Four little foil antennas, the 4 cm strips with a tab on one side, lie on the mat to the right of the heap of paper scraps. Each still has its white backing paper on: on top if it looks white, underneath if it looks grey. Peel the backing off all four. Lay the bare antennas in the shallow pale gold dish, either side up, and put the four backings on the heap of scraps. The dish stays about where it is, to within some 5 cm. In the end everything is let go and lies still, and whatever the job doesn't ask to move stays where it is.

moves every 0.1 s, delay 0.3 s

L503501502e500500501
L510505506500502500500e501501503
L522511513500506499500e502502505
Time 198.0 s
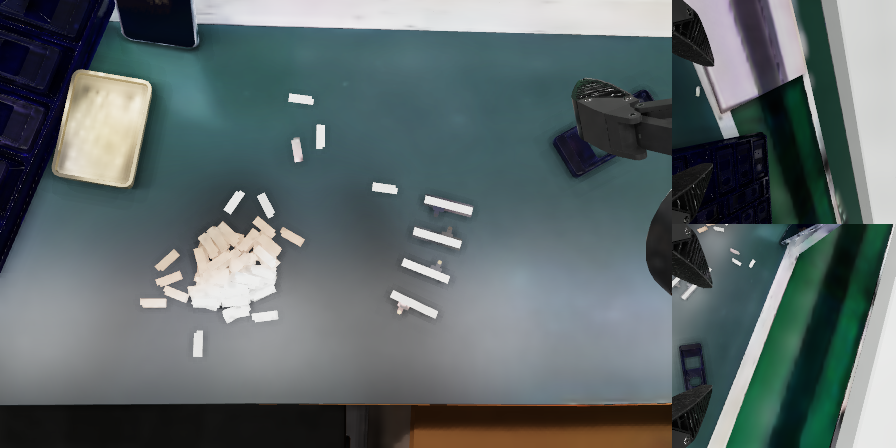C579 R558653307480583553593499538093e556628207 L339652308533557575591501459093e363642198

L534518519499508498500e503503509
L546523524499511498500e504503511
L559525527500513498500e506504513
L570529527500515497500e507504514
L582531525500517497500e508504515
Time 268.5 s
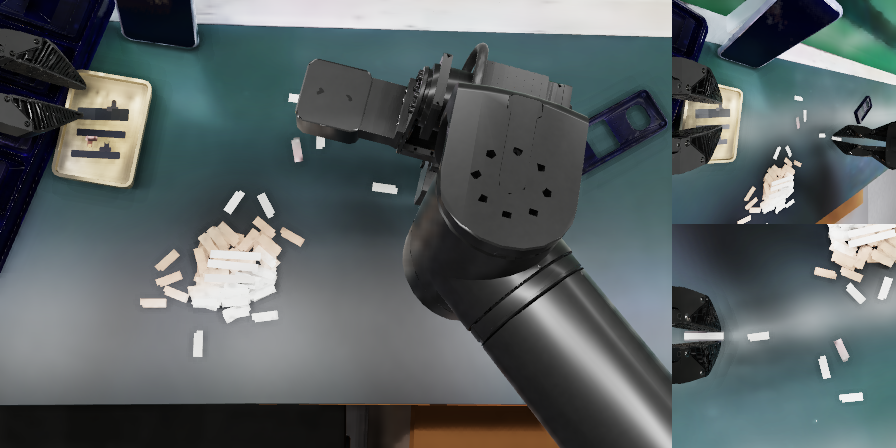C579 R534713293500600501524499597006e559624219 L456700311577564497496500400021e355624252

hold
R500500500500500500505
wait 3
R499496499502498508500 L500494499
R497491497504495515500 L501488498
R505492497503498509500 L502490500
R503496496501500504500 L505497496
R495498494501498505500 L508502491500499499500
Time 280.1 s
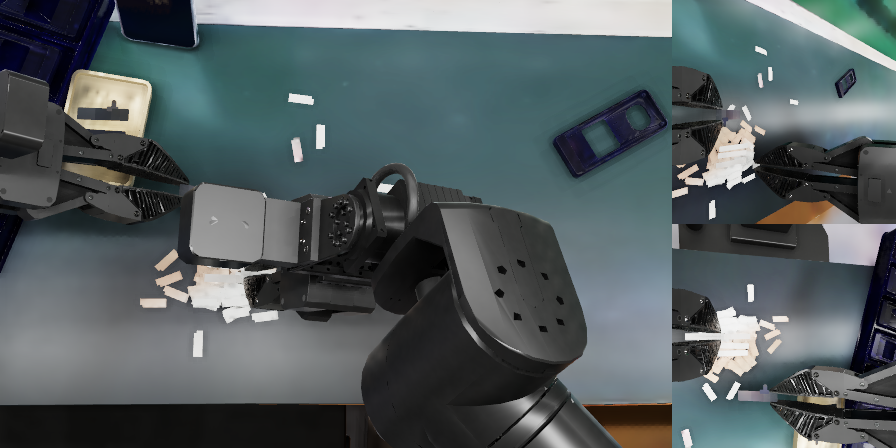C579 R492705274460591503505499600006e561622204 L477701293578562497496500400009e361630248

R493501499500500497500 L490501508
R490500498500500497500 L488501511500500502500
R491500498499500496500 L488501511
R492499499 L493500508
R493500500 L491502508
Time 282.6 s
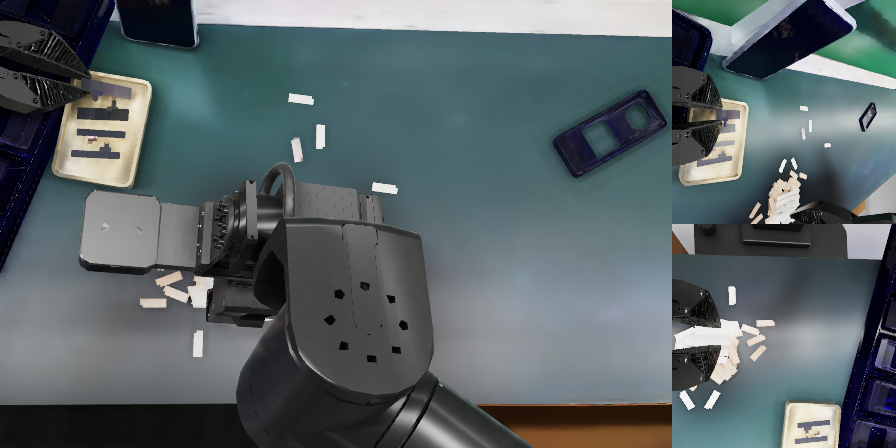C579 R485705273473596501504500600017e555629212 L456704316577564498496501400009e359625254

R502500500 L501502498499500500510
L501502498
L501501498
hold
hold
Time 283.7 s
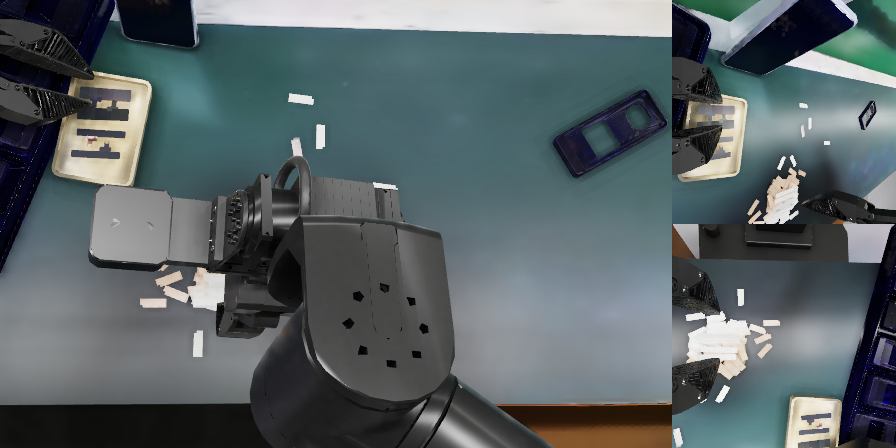C579 R489702274473596502504499600056e558626212 L457703314577564497496499400021e359625254

R507495500500500500513 L498493502
R506495500 L495492500501500500540
R508493499 L491491496501500501540
R511492500 L488490495501500501540
R511492500 L489490495500500500540e487498491
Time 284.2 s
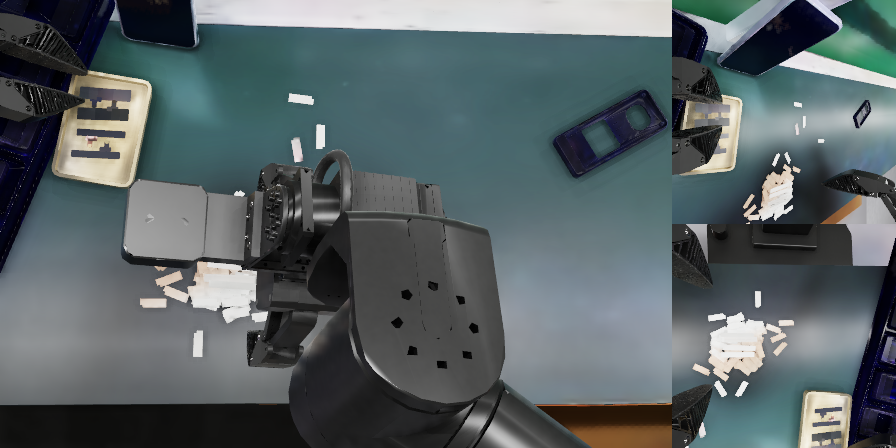C579 R494698273473596502504499600093e562622210 L456699313577564496496499400029e356623253

R511492500 L489491495500499500533e488498490
R511492500 L489490495500499500522
R509493500 L491491496501500500510
R509493500 L491491496
R510493500 L490491494
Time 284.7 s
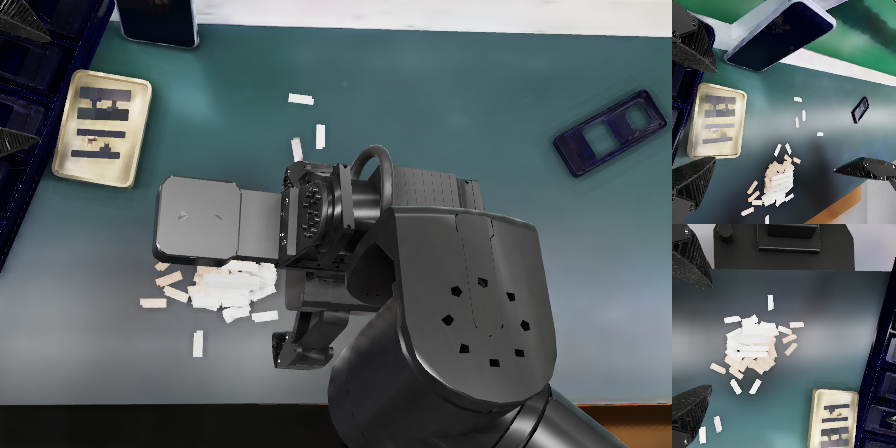C579 R500695273473596502504499600093e565618208 L451694310576564497496499400090e350622250

R511492500 L489490494
R511492500 L489490495
R511492501 L489490495
R511492500 L488491495
R510493500 L490492496
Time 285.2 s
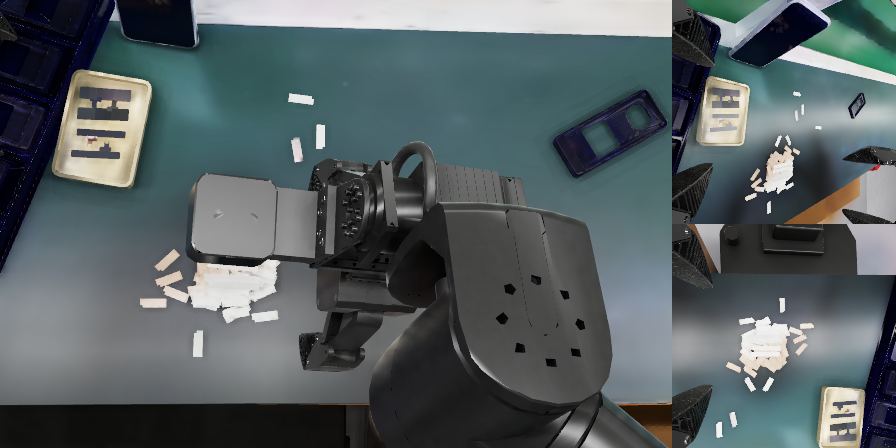C579 R505691273473596502504499600093e568613206 L447690307576564497496500400092e345619248

R505496500 L494496499
L498498501
hold
hold
hold
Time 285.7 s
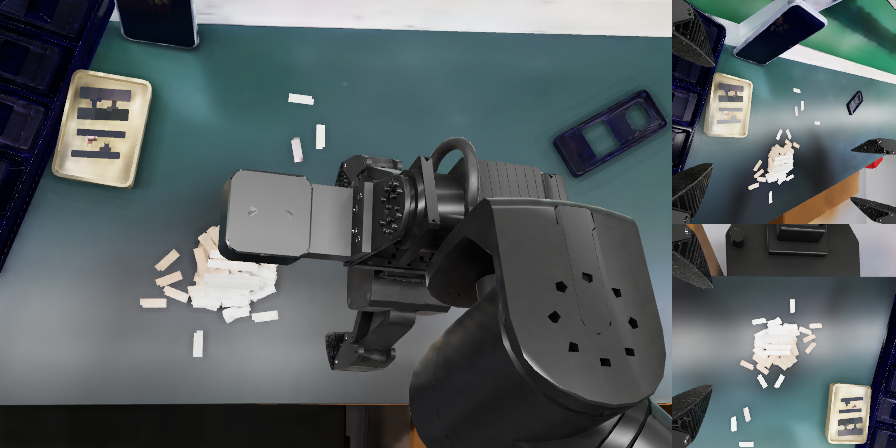C579 R509689273473596502504499600093e570610204 L443687305576564497496500400092e341617246

hold
hold
hold
hold
hold
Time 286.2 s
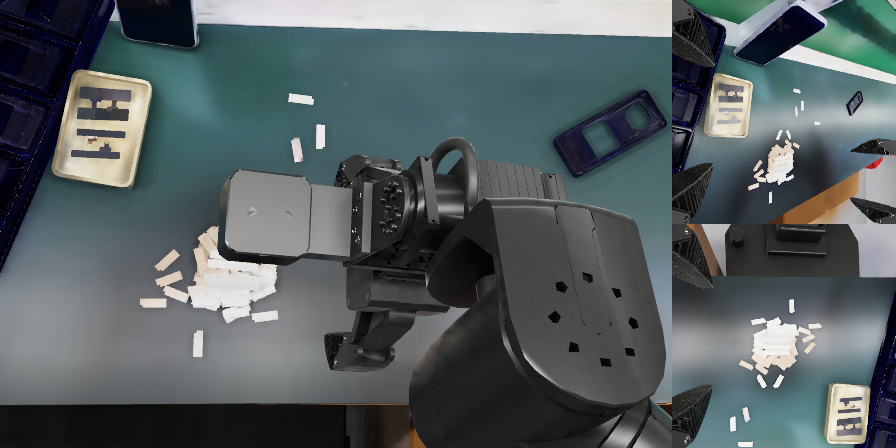C579 R508689273473596502504499600093e570610204 L443687306576564497496500400092e341617246

hold
hold
hold
hold
hold
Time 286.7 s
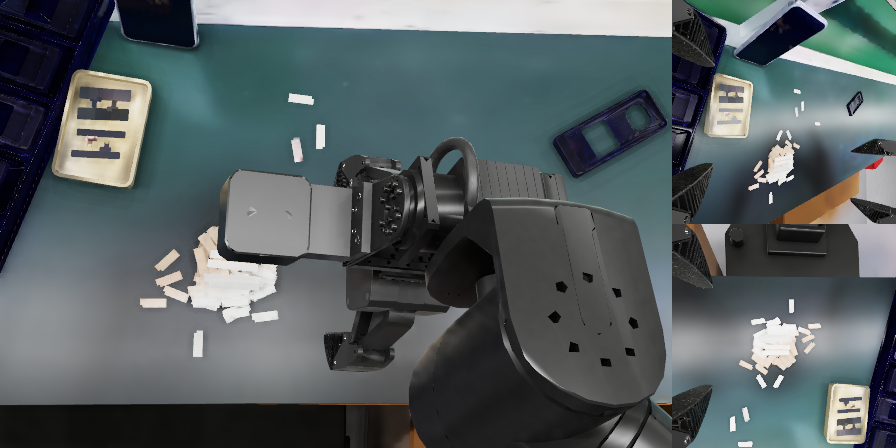C579 R508689273473596502504499600093e570610204 L443687306576564497496500400092e341616246

done
